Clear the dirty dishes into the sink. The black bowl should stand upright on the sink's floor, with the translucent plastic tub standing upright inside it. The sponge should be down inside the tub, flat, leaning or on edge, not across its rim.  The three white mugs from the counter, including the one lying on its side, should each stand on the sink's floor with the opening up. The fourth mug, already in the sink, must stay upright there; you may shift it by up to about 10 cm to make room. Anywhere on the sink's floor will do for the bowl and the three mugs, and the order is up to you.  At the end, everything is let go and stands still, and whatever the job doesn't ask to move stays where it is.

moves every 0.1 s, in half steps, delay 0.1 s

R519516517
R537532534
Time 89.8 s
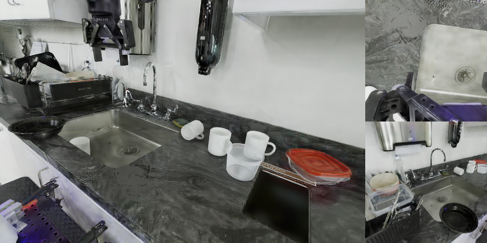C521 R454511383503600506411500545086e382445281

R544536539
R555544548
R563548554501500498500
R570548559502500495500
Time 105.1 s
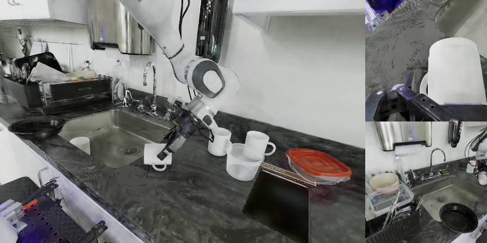C521 R486578383433571476487521597086e445458353

R513514530513500515500
R507506529513500510500
R503502528514500508500
R504500526515502506500
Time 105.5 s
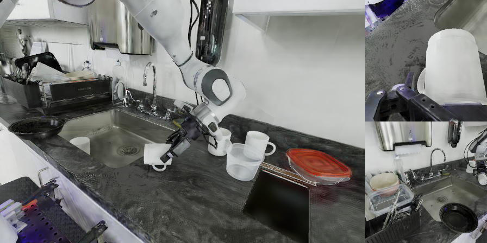C521 R487580384429566476486520597086e450463355

R503504517511502505500
R503506508507502503500
R501506503
hold
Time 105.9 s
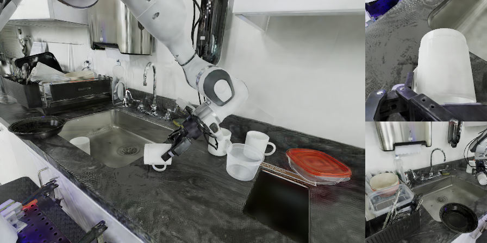C521 R488580386427565480486515598086e451464355

hold
hold
hold
hold
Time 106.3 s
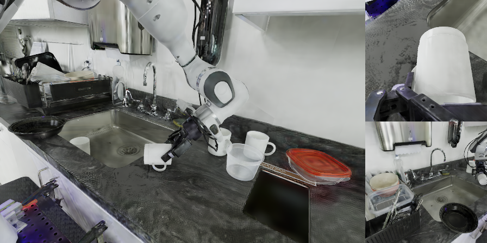C521 R487580386427565480486514598086e452465355

hold
R501498498498500499460
R501498498498500499460
R501498498498500499460
R499498497498500499460
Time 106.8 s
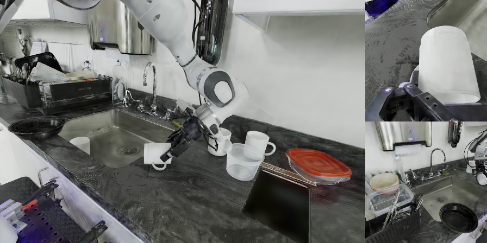C521 R488580386427565480486514598071e452465355

R499500497498500499460
R499500497498500499460
R499500497498500499460
hold
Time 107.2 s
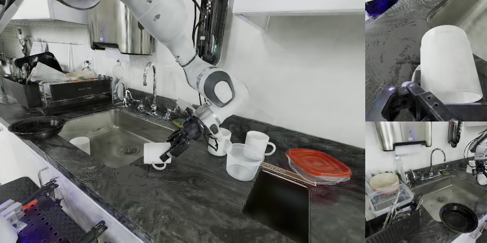C521 R488580386427565480486514598069e452464355

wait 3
R499468497
R499436497
R495406507500502485490
R492384518502504470490
R479384537503506458490
R463396549505508450490
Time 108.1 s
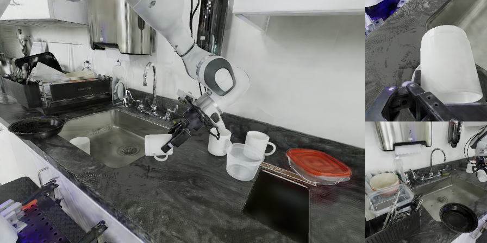C521 R488571389430569481488515598069e447459353

R452424560505508445490
R445450561505508443490
R445474559505508443490
R446488557506508442490
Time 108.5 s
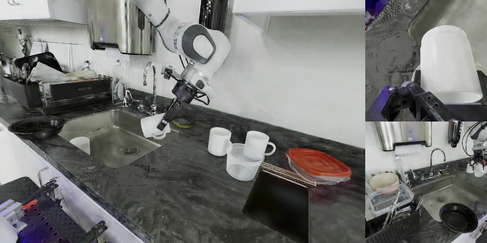C521 R484559400450585484496516599069e432447346

R449502556506508442490
R452508555508508442490
R457516553508506442490
R460522550507506444490
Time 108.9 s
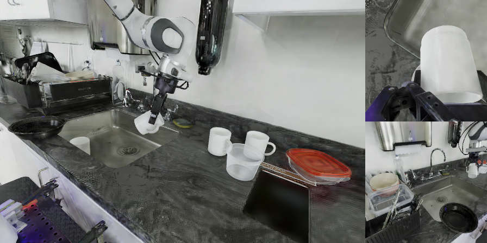C521 R477561410475596486504515599069e421441341

R468532547507504444490
R471538546507504444490
R479548543507504444490
R482554540509504445490
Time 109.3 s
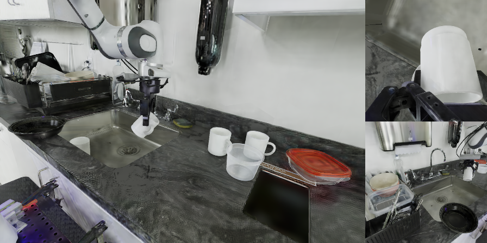C521 R473567418502599487510513599069e416439339

R486562537509502445490
R490572537508500447490
R493582536506500448490
R494590534506500448490
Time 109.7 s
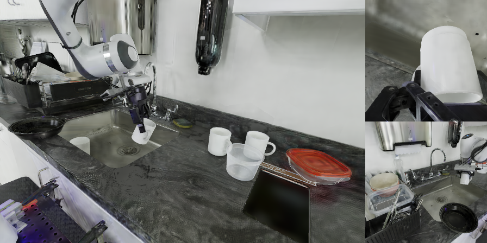C521 R471576421531594488515508599069e414441344

R499596532505500450490
R501600531505498454490
R506582531505498465490
R509576528503498473490
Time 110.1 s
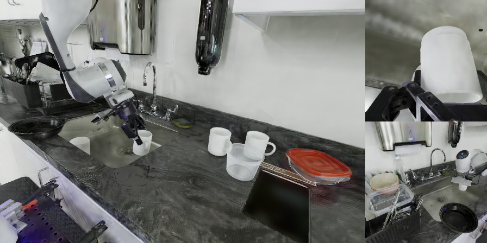C521 R469589423553584488517503598069e414446355

R515566526501498478490
R516558523500498480490
R515552520500498485490
R512544518499498487490
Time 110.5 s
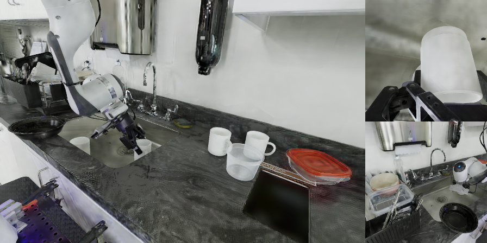C521 R469600424561578488518501598069e412453366

R510530517500496489490
R508524517500496491490
R509518515501496494490
R507518514
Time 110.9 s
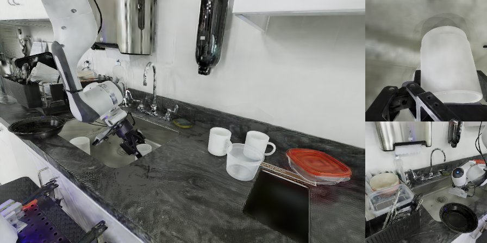C521 R470605425564576488518500598069e412457371

R508518512
R506518511
R503520512
R503516512
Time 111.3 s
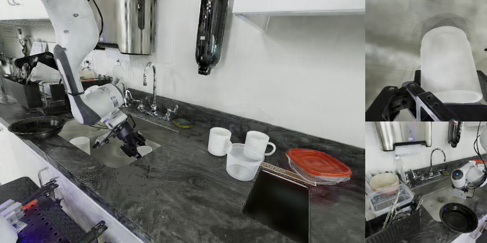C521 R470608425565575488518500598069e412459373

R501512513
R501508513
R501504513
R501502512
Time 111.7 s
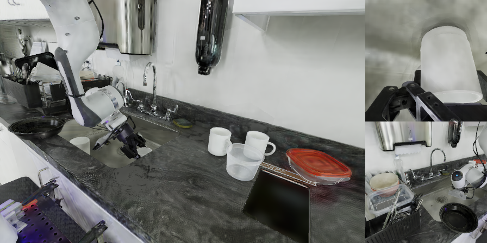C521 R470609425565575488518500598069e412460374

R502502510
R499502506
R499502502
R499502502
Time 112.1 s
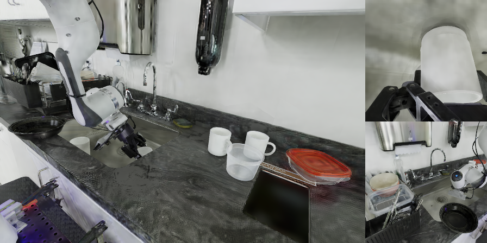C521 R471609426566574489516500599069e412461374

hold
hold
R498502499499500502517
R498502499499500502517
R498502499499500502517
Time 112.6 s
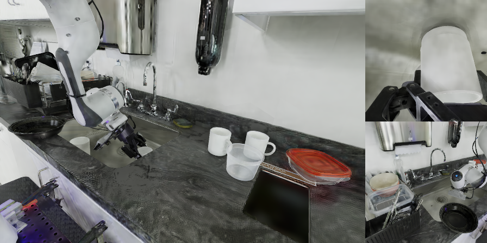C521 R471609426566574489516500599072e412461374

R498502499499500502511
hold
R499502497
R499502497
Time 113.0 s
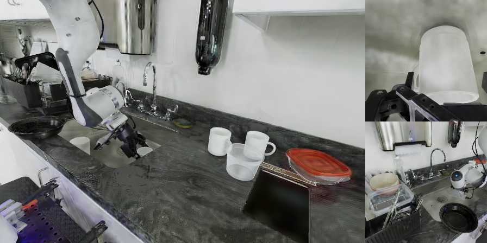C521 R471609426566574489516500599086e412461374

R499502497
R499502497
R499502497
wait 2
R476474500
R452448505
R419416510497508507500
R392386511495514511500
R377378507492524518493
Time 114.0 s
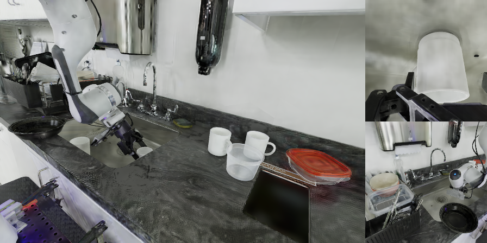C521 R464606429563577488519500598086e410459372

R371380500489530524493
R382400494488532527485
R397418496490532528490
R421440496489526524492
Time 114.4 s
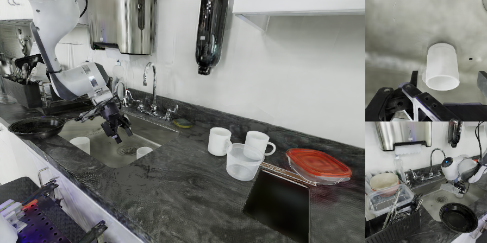C521 R446592432550584477533506594072e407451364

R425452497489526524490
R423454501490528526490
R432460500489524524490
R428456505490524526487
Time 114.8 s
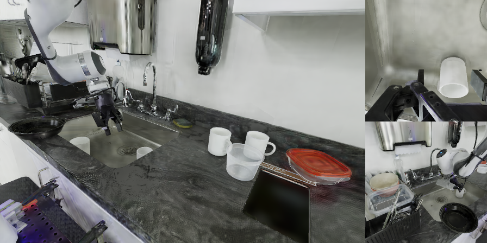C521 R434586433534589469544514589060e406450362

R421454506492526529490
R430460504491524525493
R427458507493524525490
R420458508492524529490
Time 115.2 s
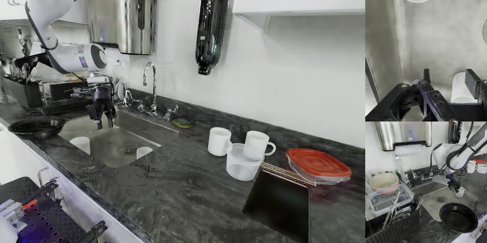C521 R423582436518592464552522582048e406450362

R425464506492522527490
R422462509492522527491
R416462511493522530494
R416464511494522528495
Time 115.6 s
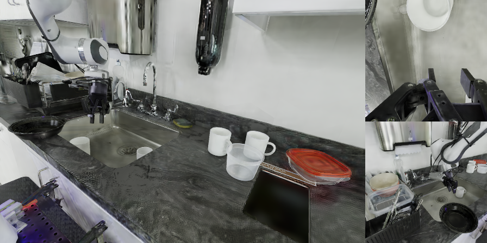C521 R411577439499593463559531575032e407450362

R414464512494520528500
R411464513494520528500
R411466513494518528500
R429472508494514524500
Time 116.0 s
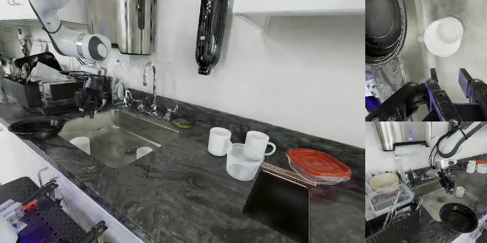C521 R400573442484592464561537570032e407450362

R438474506494512519500
R446478503494510515500
R449480501494508513500
R452482499493508510500
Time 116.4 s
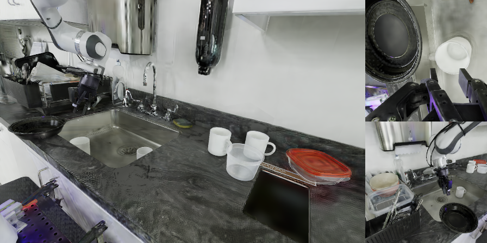C521 R392570444474591466561542567032e407450362

R458482497493506510500
R464484497492506508500
R469484497492506508500
R469486495492506508500
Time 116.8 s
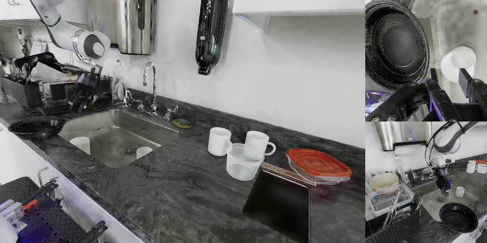C521 R387569446470590468561544566032e406450362

R469486495492506508500
R470486493491506505500
R477488492491506505500
R482490492492504503500
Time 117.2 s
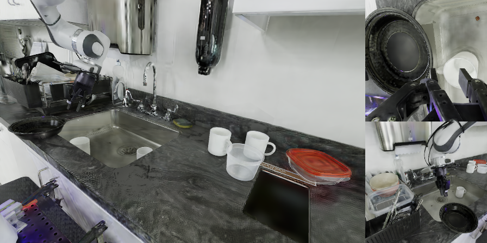C521 R385568446468589468561545566032e406450362

R485490489490504502500
R487492490490504502500
R487492490490504502500
R487492490490504502500
R488492493493504501500
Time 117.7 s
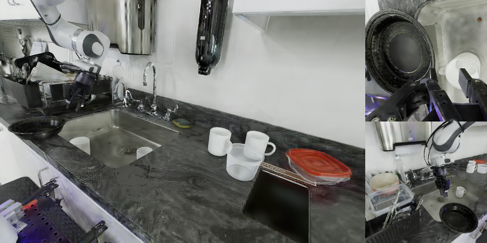C521 R384567446467588467560547565032e406450362

R492494494
R496496498
hold
hold
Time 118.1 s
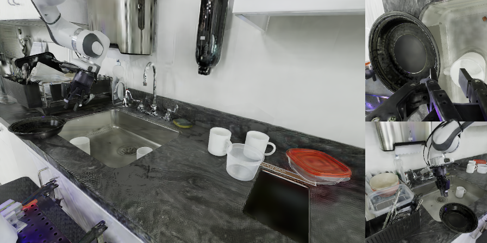C521 R382567445466587465561548563032e407450363

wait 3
R490522483
R482540470
R481544468
R482552470
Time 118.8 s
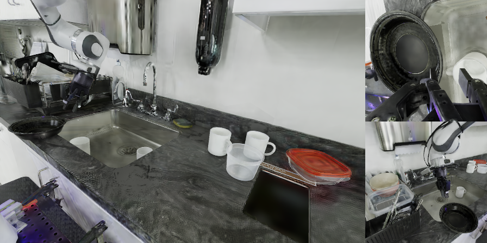C521 R381568443465587464561550562032e407450363

R485550476
R485546480505500498500
R488540484505500498500
R489534486507500499500
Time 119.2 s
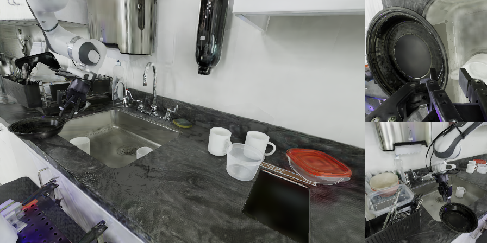C521 R379575440465586463561551561032e406451364

R491530490508500497500
R493528490508498497500
R493526490507498499500
R492526492507498499500
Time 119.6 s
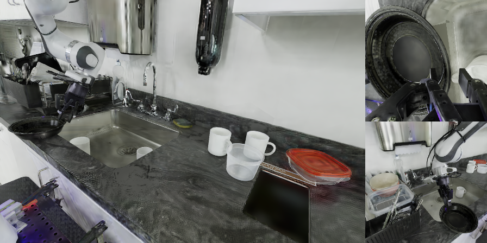C521 R377578438465586464561551561032e406451364

R492526492507498499500
R494522493507498499500
R496518494507498499500
R499512497507496499500
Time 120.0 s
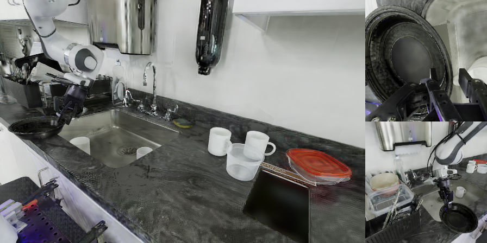C521 R376580437465586464562551560032e406451364

R501510498507496499500
R500508500507496499500
R500508500507496499500
R501508498505496498500
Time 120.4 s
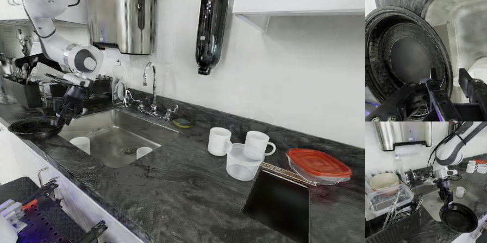C521 R376581437465587464562550561032e406451365

R502504496
R504500495
R505498498
R507494499
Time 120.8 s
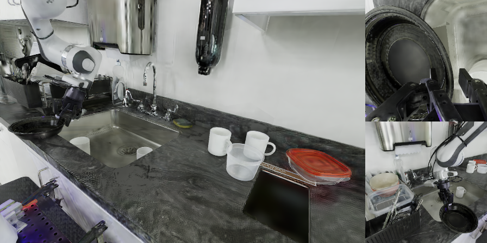C521 R376582437466587465561549562032e405451365

R505494498
R503494497
R499494497
R499496497
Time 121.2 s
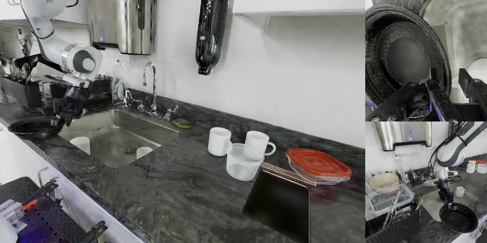C521 R376582437466588466561548563032e405451364

hold
hold
hold
hold
R500500500500500500468
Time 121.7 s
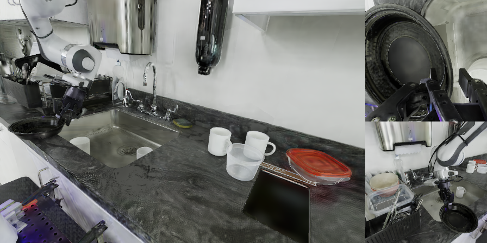C521 R376582437466588466561548563032e405451364

R500500500500500500468
R500500500500500500471
R500500500500500500480
R500500500500500500488
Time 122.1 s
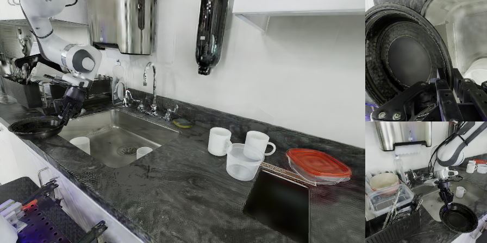C521 R376582437466588466561548563012e405450363

R500500500500500500488
R500500500500500500488
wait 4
R500470500
R500438500
R511404496500490500490
R520376489498482499490
R549374482498470499490
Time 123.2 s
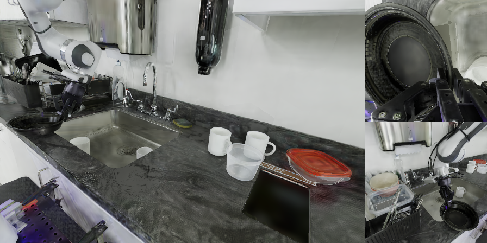C521 R376575437467588465560548564012e404449360

R576382477498462499490
R596416477498460499490
R605444481498460499490
R591470488498466499490
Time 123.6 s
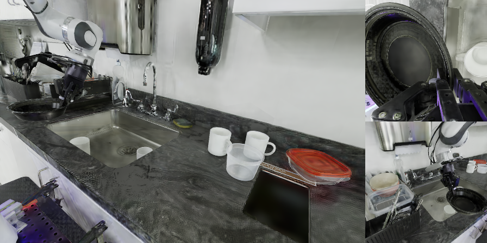C521 R385558434473588461548548573012e405444353

R588494493498464499490
R590508498496462498490
R578512502496466498490
R577530514496464500490
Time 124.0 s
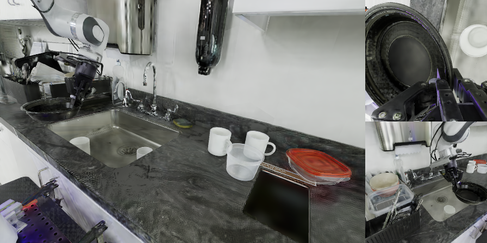C521 R398557431480588458536547581012e406444352

R576546525496462500490
R568552530496464500490
R566564538496462500490
R562574547496460500490
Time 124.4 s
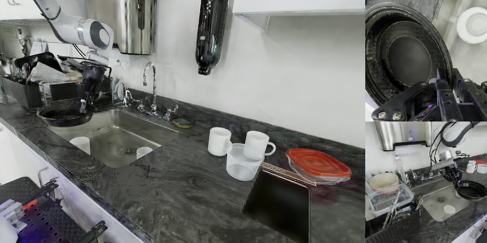C521 R407561431488588454521547586012e408446356

R557574549498464499490
R554582555498464499490
R554586557500462500490
R551586558500462500490
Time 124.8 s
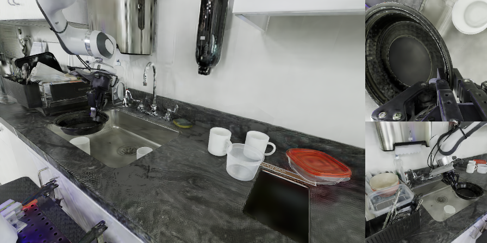C521 R414571435496588452506548587012e410451363

R549592557500464500490
R546596553499464497490
R545602553499464497490
R535580544499472497490
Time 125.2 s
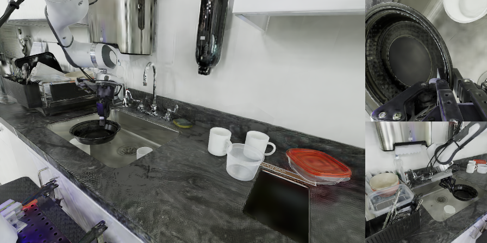C521 R420582440504588452491548587012e411457370

R528582541501476498490
R527586538501476498490
R528598536501474498490
R524582530499480497490
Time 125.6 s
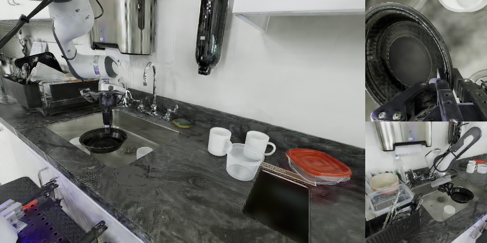C521 R423593443509588453481548586012e412463376

R518584528499486497490
R515580526501490498490
R514576524501492498490
R513572521501494498490
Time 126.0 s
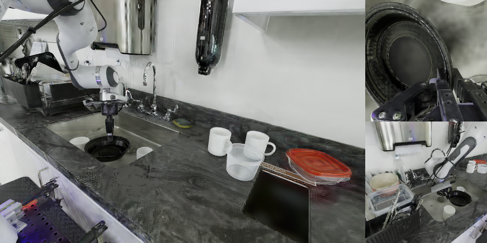C521 R424603444511588453476548584012e413469381

R513564521
R513550521
R511542520500496496490
R512538518500496496490
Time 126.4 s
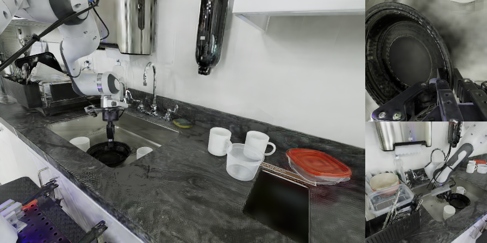C521 R424610444511588453475548584012e413473383

R512536518502496496490
R510538517502496496490
R511538516502496496490
R511538516500496496490
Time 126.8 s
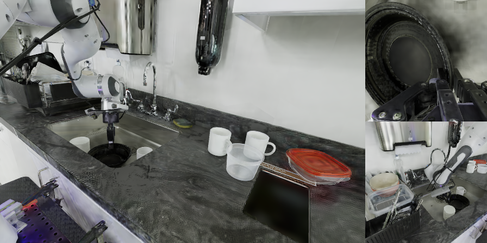C521 R424613445511588453475548584012e413475385

R511532516500496496490
R511528516500496496490
R511522516
R511520516
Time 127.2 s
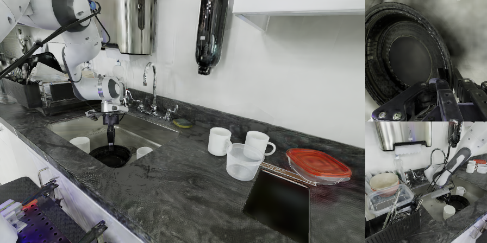C521 R424615445511587453475548584012e413477386

R511518514
R511518514
R509516510
R505512509
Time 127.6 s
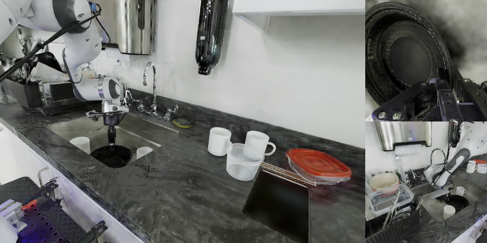C521 R425616446513587453474549584012e413478386

R502508505
hold
hold
hold
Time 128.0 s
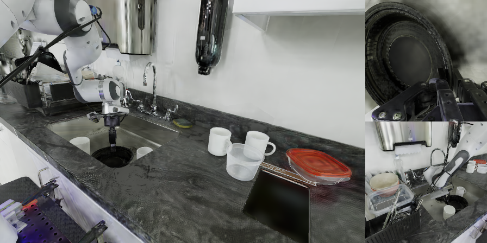C521 R426618447514587453474549583012e413480387

hold
hold
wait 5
R499498497500502500521
R499498497500502500521
